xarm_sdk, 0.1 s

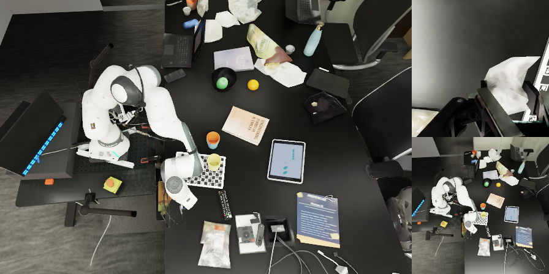R 365 -323 117, 3 9 -100, 2 100 9, 47. Camera 461 -681 1495, 3 46 -89, 100 -7 0
arm.set_servo_cartesian([364.9, -322.6, 117.1, 174.6, 1.7, 178.6])
arm.set_gripper_position(452)

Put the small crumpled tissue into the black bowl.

arm.set_servo_cartesian([379.7, -287.7, 125.2, 174.9, 5.0, 181.1])
arm.set_gripper_position(69)
